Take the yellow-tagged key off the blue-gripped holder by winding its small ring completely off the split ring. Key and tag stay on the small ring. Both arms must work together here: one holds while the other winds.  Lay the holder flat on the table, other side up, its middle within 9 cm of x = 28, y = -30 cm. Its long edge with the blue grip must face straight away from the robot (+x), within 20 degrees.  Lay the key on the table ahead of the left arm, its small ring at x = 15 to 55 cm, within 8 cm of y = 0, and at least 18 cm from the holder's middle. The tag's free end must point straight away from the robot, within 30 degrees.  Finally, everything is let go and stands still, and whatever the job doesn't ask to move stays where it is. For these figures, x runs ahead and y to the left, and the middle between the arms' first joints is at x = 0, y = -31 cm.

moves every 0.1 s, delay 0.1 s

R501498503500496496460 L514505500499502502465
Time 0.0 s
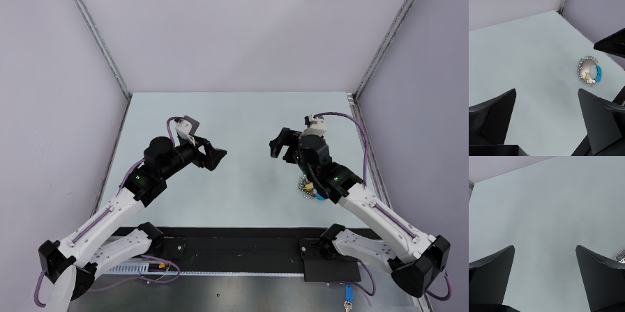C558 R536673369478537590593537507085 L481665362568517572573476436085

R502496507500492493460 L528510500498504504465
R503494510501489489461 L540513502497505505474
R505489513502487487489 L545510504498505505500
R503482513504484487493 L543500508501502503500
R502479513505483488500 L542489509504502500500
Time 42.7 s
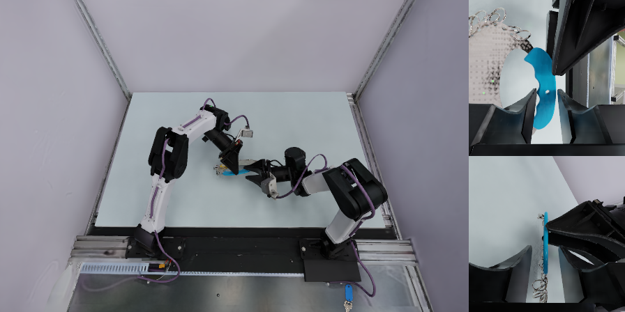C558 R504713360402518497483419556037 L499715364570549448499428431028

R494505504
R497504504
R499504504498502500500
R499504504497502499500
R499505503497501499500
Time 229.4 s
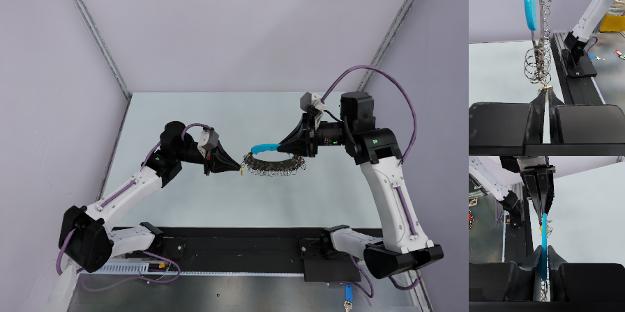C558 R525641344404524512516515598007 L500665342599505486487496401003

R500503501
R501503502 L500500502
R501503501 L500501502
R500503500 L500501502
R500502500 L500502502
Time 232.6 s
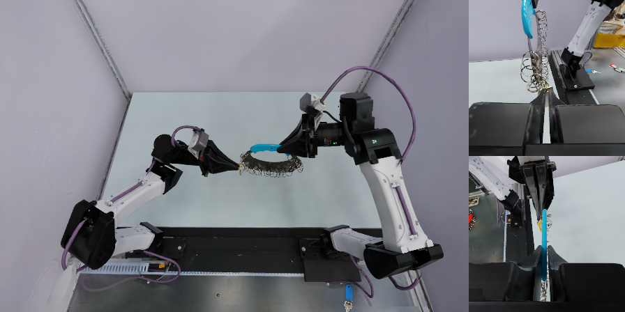C558 R525642344404524511515516598007 L498662341598489484484498401003

R501501503 L498502503498497498498
R500502502 L499504503498497498498
R500502503 L499505503497497499498
R500502503 L499505504497498499498
R501502503 L500505504497498500498
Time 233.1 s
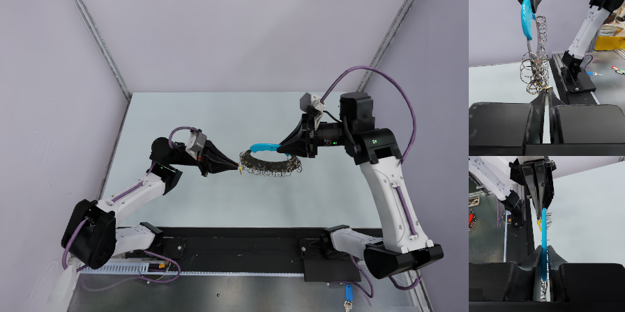C558 R525641344403524511515516598007 L498661341598486485484500401003

R501502503 L500504504497499501498
R501501502 L500504503
L500504502
L500503502
L500503501
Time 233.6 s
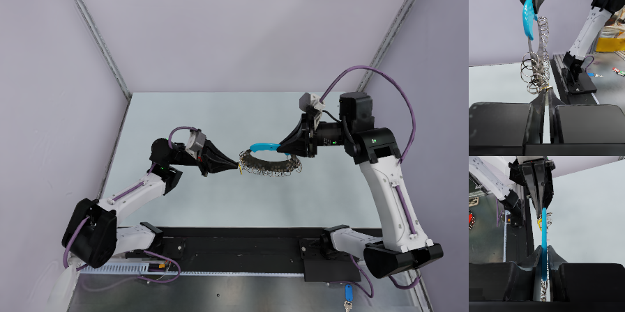C558 R525642344404524511516516597007 L498661342598485486486499401003

L500503500
L500503500
L500503499
L500502498
L500502498
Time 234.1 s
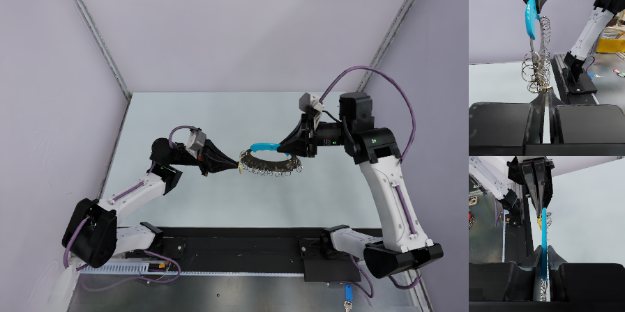C558 R525642344404525512516516597007 L498661342598485488487497401003

L500501498
L500501498
L500501498
R500500500501499502495 L499501498501500500498
R501501499501499504495 L498501498501500499498
R502502499502499505495 L497501499
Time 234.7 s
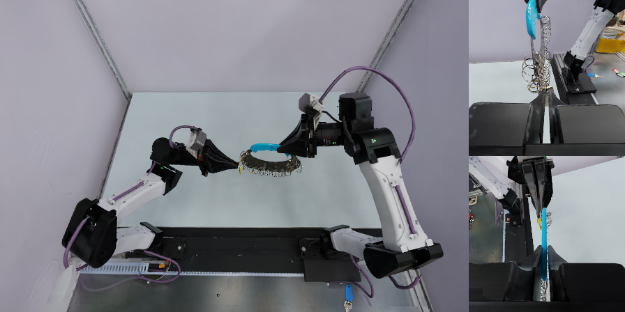C558 R525643345404525512516516597007 L498662342598486488487496401003

R503501499501499506495 L496500498502499497498
R503499499501500507495 L495499499502499496498
R502499500501500507495 L494499499502499495498
R503500500502500509495 L494498499501498495498
R504499501502500510495 L494496499501498495498
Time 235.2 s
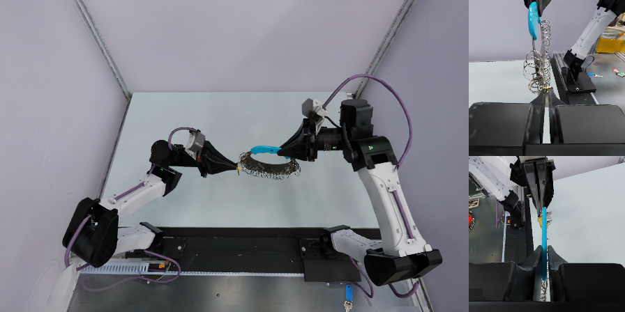C558 R526646344403520511515516598007 L497664342598485488487496401003

R503497501502500509495 L496495499501499496498
R503495502503500509495 L496494500501498495498
R503495502503500509495 L496494500501498495498
R503496502503500508495 L496496499501498495498
R503496502503501508495 L496495500500498495498
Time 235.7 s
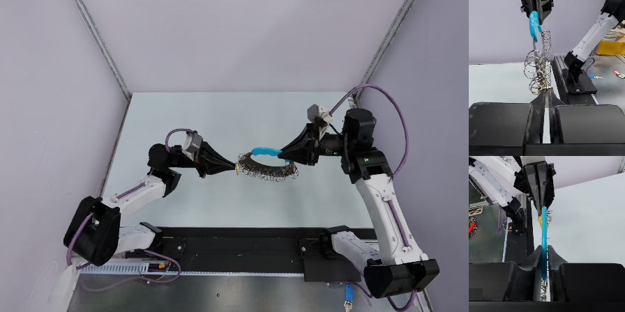C558 R526649343401510511513517598007 L496663342598482489488497401003

R503496502503501509495 L495494500501498494498
R503496503503501508495 L496495501500498495498
R503493503503501506495 L497495500500498496498
R502489503504500503495 L498493500501498496498
R502488501504500502495 L498495500500498497498
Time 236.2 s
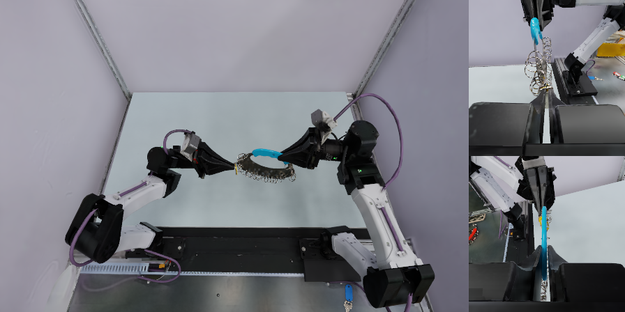C558 R527651343401502512512518598007 L495663342597480489488498401003

R502491501503500501495 L498497499
R503492501503500501495 L498498499
R503493501
R502494501
R502496501 L499502498
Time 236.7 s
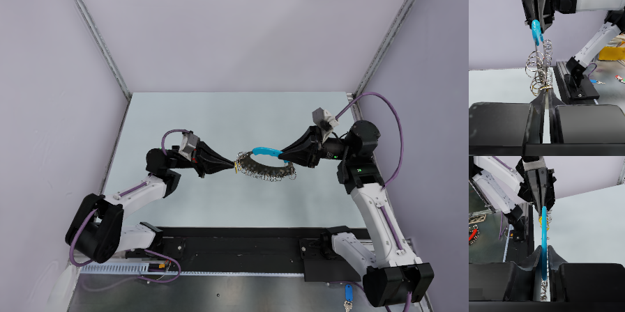C558 R527649344401501511511517598007 L495661343597477491490498401003

R502496501 L499502498
R502496501 L499502498
R502496501 L500502498
R501496502 L500503498
R501496502 L500503498
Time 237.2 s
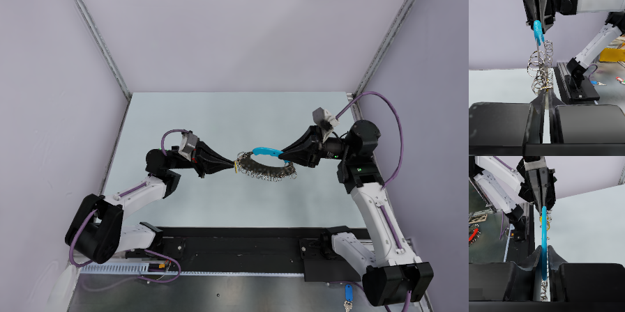C558 R527649344401501510510517598007 L495661343597477492491497400003

R501496502 L500503498
R501496502 L500503498
R501496502 L500503498
R501496502 L500503498
R501496502 L500503498
